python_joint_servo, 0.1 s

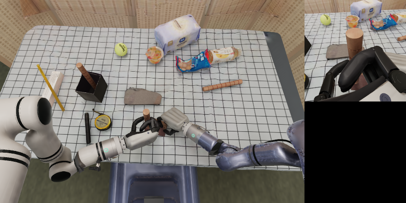R joints 45 -99 1 -83 -70 44 -6, 294 -36 7, -33 51 -80, 83 56 2, 11, tips -5 95 111, -20 108 139, -22 77 84, -37 81 73, -51 82 59. L joints -72 -100 35 -98 77 91 109, 305 30 145, 82 -10 -56, -12 -99 0, 22, tips -4 93 120, 16 115 145, 16 79 82, 31 83 70, 47 86 60. Camera 142 7 739, 36 1 -93, 1 -100 -1
right.servo_j([0.785, -1.733, 0.017, -1.449, -1.213, 0.776, -0.107])
right.gripper.move(0.011)
right.move_thumb(-0.005, 0.095, 0.111)
right.move_index(-0.020, 0.108, 0.139)
right.move_middle(-0.022, 0.077, 0.084)
right.move_ring(-0.037, 0.081, 0.073)
right.move_little(-0.051, 0.082, 0.059)
left.servo_j([-1.249, -1.741, 0.608, -1.712, 1.351, 1.597, 1.905])
left.gripper.move(0.022)
left.move_thumb(-0.004, 0.093, 0.120)
left.move_index(0.016, 0.115, 0.145)
left.move_middle(0.016, 0.079, 0.082)
left.move_ring(0.031, 0.083, 0.070)
left.move_little(0.047, 0.086, 0.060)

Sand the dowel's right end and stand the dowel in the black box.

right.servo_j([0.786, -1.732, 0.014, -1.451, -1.208, 0.771, -0.111])
left.servo_j([-1.248, -1.739, 0.604, -1.708, 1.355, 1.607, 1.910])
left.gripper.move(0.000)
